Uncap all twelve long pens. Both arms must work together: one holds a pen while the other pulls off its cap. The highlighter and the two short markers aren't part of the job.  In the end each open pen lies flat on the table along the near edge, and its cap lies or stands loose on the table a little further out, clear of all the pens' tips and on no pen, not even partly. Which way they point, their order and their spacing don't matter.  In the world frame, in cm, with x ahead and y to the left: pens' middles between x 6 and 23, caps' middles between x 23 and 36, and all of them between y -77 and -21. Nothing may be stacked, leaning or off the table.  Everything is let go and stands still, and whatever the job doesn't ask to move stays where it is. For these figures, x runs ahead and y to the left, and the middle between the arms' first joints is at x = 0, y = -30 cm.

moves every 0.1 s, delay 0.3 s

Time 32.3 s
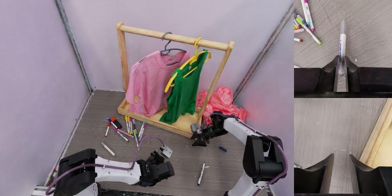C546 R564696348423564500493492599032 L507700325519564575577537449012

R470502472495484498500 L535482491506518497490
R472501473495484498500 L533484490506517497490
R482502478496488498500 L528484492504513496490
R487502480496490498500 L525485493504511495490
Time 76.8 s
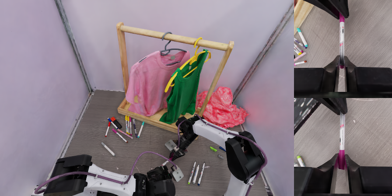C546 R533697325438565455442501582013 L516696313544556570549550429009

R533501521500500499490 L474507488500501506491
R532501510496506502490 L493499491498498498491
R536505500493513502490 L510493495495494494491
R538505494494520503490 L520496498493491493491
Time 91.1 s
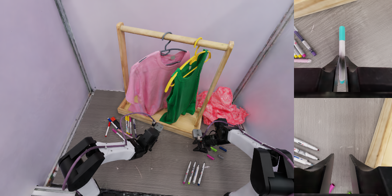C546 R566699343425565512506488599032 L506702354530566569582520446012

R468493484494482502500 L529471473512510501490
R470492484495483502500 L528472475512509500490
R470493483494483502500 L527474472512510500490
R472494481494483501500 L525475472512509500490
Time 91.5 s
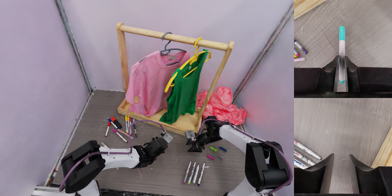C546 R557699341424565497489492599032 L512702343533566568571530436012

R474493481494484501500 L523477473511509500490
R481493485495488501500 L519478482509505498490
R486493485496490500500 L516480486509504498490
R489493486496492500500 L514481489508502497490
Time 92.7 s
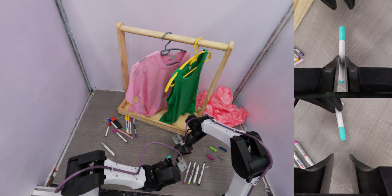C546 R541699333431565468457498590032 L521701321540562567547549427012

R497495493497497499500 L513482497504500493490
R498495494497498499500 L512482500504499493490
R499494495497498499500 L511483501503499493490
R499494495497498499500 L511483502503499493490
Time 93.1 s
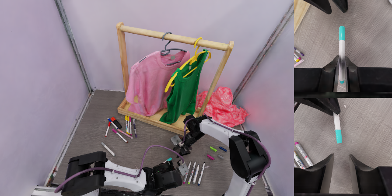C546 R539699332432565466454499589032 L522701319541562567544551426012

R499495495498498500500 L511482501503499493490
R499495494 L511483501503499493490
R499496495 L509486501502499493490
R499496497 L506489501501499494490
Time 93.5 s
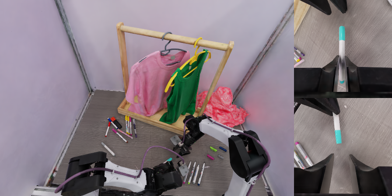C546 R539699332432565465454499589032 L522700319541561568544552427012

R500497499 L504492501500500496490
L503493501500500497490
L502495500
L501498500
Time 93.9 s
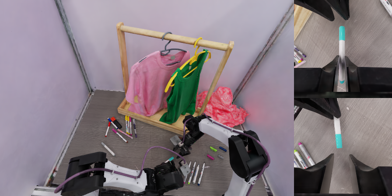C546 R539698331433564463452501588032 L524698319542558569546552428012

hold
hold
hold
R493500496500498500500
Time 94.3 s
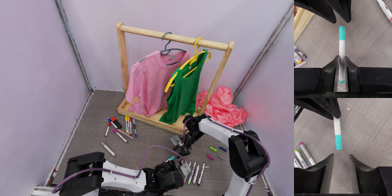C546 R539697331433564463452501588032 L525696319544557570548551428012

R486500490500494500500
R481500485500492500500
R479500483500491500500
R484500487500493500500
R489500492500496500500
R494500497500498500468
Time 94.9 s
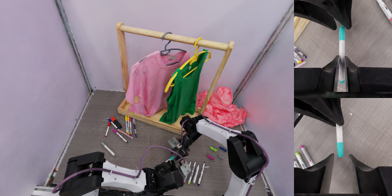C546 R535697327436564459447501585032 L525696319544557570548551428012

R497500499500499500468
R498500500500500500479
R498500500500500500489
R498500500500500500489
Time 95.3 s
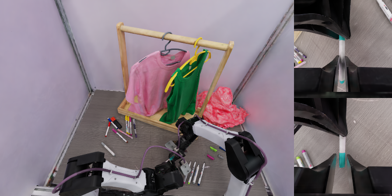C546 R532697324438564455442501582017 L525696319544557569548551428012

R498500500500500500489
R504503504501500498490 L495504499500500502490
R509505508503501496490 L490507498500500505490
R516508513504501493490 L484511496500500507490
R523510518506501490490 L478515495499500510490
R528510521508501488490 L471516494499500513490
R534510525510501486490 L465518493499500515490
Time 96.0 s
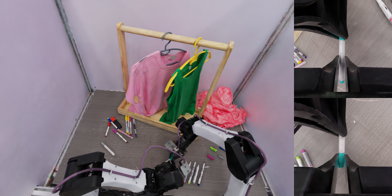C546 R532697325438564455442501582012 L525696319544557569548551428012

R538507528508501491490 L466514489499500511490
R539504526503500496490 L470509487500500506490
R536502515498507501490 L490502490497496498490
R535503506496514502490 L506498494494493494490
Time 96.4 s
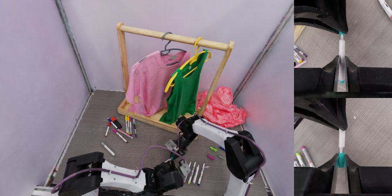C546 R536698328441569457443501582012 L523697318543559569546552428012

R535502503496520502490 L514501497491489493490
R533499505498524503490 L521502498490488492490
R529493512503527504490 L521508497489488492490
R528491516505528505490 L518514496488488493490
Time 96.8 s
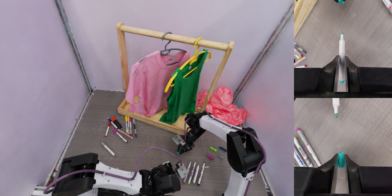C546 R547701334439570462450503587012 L522695315543559568547549427012

R527492517505529505490 L517516496487488493490
R527495518504529505490 L519515497487488492490
R527497517504529505490 L520515497488488491490
R528497518504529505490 L521516497488488491490
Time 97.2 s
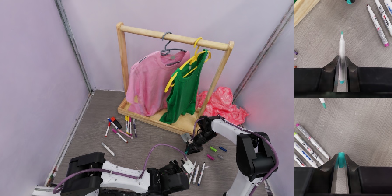C546 R557701336431569478473504596012 L530693315543560568559538429012

R528497519505529505490 L521517496488488491490
R529497520506529504490 L521517497488488491490
R529498519506529504490 L520517497489488490490
R529499519506530504490 L520518497490488490490
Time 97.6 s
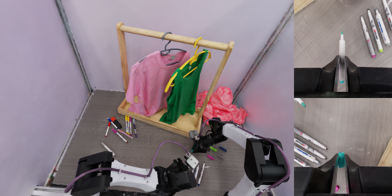C546 R567702339427568499501503600012 L538694314543561567570524433012

R530500520507530504490 L520519497490488490490
R531501522508530503490 L521520498490488489490
R530504522508529502490 L520522498491488488490
R527506522509528501490 L518523498492488488490
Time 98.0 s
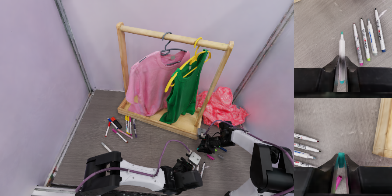C546 R576704342429567520528502596012 L545696314543561566578511439012

R521504518508522500490 L513520499493490490490
R515505514505515499490 L508521499495493495490
R512504512503509499490 L504520500497495498490
R509507507501506499490 L502521500498497501490
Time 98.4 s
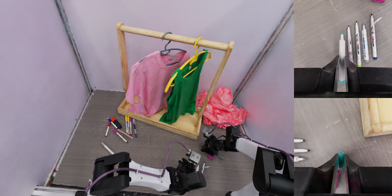C546 R582708345434565538552502585012 L550701313542562566584499446012

R508509503500505499490 L500520500498498502490
R508508503500504499490 L498518500499498502490
R508506504501504499490 L497516500499498502490
R508505505501503498490 L496517500499498503490
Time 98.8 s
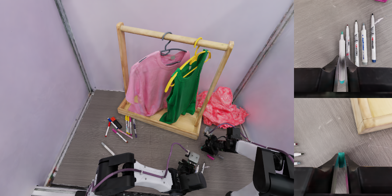C546 R584710347437564543558502582012 L551704313541563566586496449012

R509504506501503498490 L494520500499498504490
R509503507501503498490 L493522500499498505490
R509501508502503498490 L493520500499498504490
R509501507502503498490 L493517500499498503490
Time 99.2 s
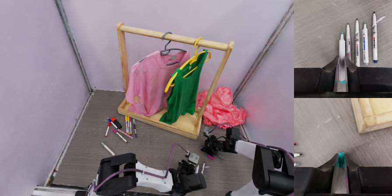C546 R584711347436564543558504581012 L551706313541563566586497450012

R509501506502503498490 L494515500499499503490
R509501506502503498490 L494514500499499503490
R509501506502503498490 L494514500499499503490
R508501505502503498490 L494514500499499503490
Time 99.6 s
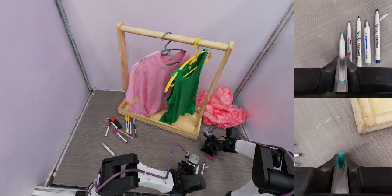C546 R584711347436564543558504581012 L550708313540564566586498450012

R507501504501502498490 L494514500499499503490
R504501502 L494511500
R502501501 L495507500
L496504500
L496503500
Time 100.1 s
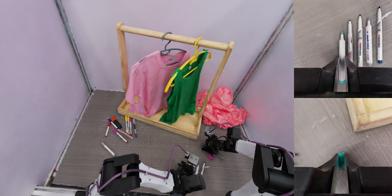C546 R586711348438564545560502580012 L550710313539565566587499450012

L496503500
L498501500
hold
hold
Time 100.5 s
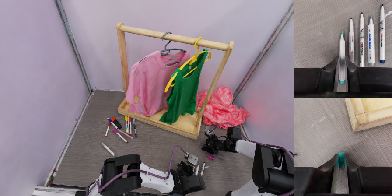C546 R586711349438564545560502580012 L549711313538565566587499451012

hold
R500501499500500500514 L500499500500500500514
R500501499500500500511 L500499500500500500508
R500501499500500500510 L500499500500500500507
hold
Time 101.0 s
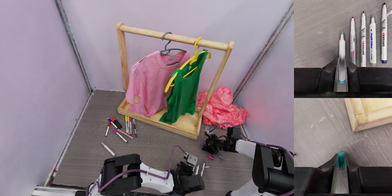C546 R586711349438564545560502580012 L549711313537565566587500451012

hold
hold
hold
R500492502503500499500 L503488500500500497500
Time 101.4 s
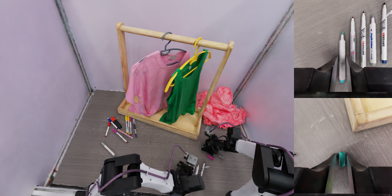C546 R586711349438564545560502580022 L549711313537565566587500451020

R501483505507500498500 L505476501501500494500
R502468508512500496500 L508459501501500489500
R503454511517500495500 L510441501501500484500
R501452511518499496510 L500443513501497487508
R498459507515499498510 L488456524501494492508
R496475503509499500507 L482477525501494498506
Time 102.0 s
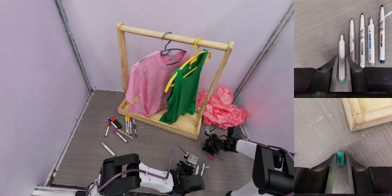C546 R587709350441565548561497579022 L549708313539564566587497451020

R495485500506498501500 L474495528500493503500
R495488500504498501500 L470501528500493504500
R495489500504498501500 L468498531500493503500
R495489500504498501500 L468493535500492501500
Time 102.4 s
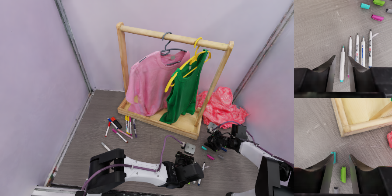C546 R588700353444561556561485578032 L548695320542559569589488456027

R495489500504498501500 L469490535501492500500
R495489500504498501500 L472491532501493500500
R495490500504498501500 L471494530501494501500
R495493499503499502500 L471495530501494501500
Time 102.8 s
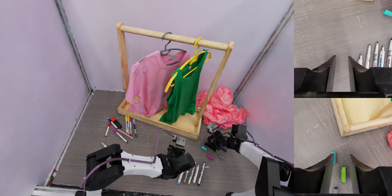C546 R588700353444561556561485578032 L539697331532561573594492466027

R495497498 L471495529501494500500
R496499499 L471494529501494499500
R497498500 L471493528501494498500
R498498501 L472493527501494498500
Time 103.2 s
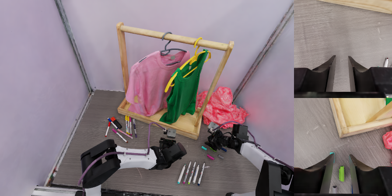C546 R588697353444559558561482577032 L528698342522562576597494477027

R499499501 L471494527502493499500
L470495526502493499500
L470496525502494499500
L467497524502493499500
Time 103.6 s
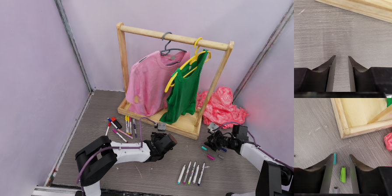C546 R587697353443558558560483578032 L517699351512563577599495488027

L467496524502493499500
L469496523502493499500
L468497522502493499500
L468498521502494499500
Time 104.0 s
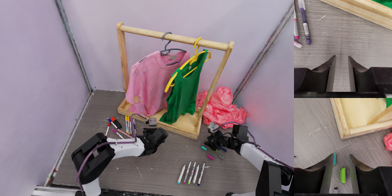C546 R587697353442558558561483578032 L505701359503563578600496500027

L470499519502495499500
L480496515503497499500
L488495516503498498500
L493494516503499498500
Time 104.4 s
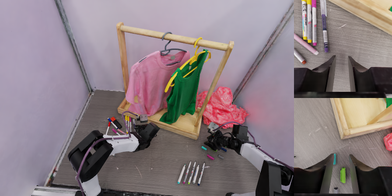C546 R587697353442558558561483578032 L493704366493564577599498511027

L494496516503499498500
L494497516
L497499514502501499500
L499500512502501500500
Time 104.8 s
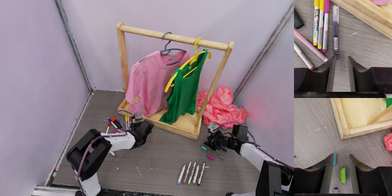C546 R587697353442558558561483578032 L487704370489563577598497517027

L500502511
L501502510501501500500
L500500511
L501499511
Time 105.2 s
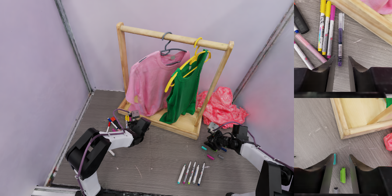C546 R587697353442558558561483578032 L483704374487562577598496520027

L503497510
L506497508502502500500
L508497507502503500500
L508496506502503500500
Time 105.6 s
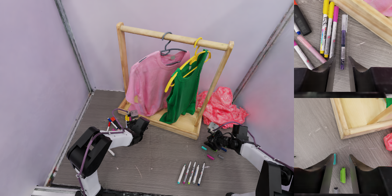C546 R587697353442558558561483578032 L481705375485562577597496522027

L508495506502502499500
L508495506502502499500
L507495506502502499500
L506495506
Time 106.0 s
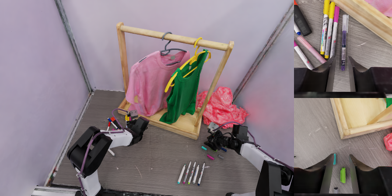C546 R587697353442558558561483578032 L481706375485562577597496522027

L505495505
L504496503
L502499501
hold
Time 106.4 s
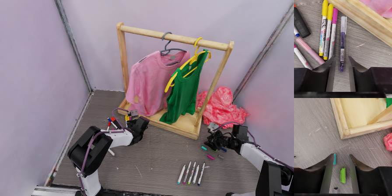C546 R587697353442558558561483578032 L482705377486561578598496521027

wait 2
L497510498497502504495
L496518496495503508495
L495523495494503508500
L495523494494502507500
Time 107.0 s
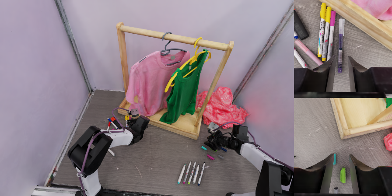C546 R587697353442558558561483578032 L483704377487561578598495520027

L495516496496501505500
L497511497497500503500
L497507497
L497507496
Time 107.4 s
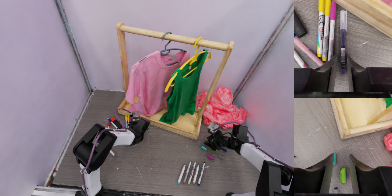C546 R587697353442558558561483578032 L482711376484564575598503518023

L496507495498500502500
L496507495498500502500
L496507495498500502500
L495507495497500502500
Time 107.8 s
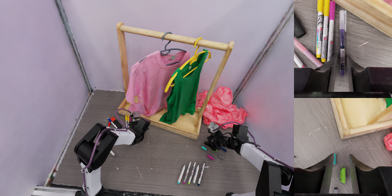C546 R587697353442558558561483578032 L482711377484564575598503518023

L495507495497500502477
L496506495497500502477
L496506494497500502486
L496506494497500502492
L496506494497500502492
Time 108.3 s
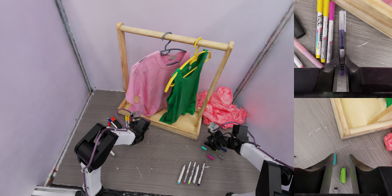C546 R587697353442558558561483578032 L482711377485564575598503518011

L496506494497500502492
L496491493501500500492
L495475492504500497492
L495471492505500496492
L496457490509501494492
L501444495514501490492
L505446499515501489492
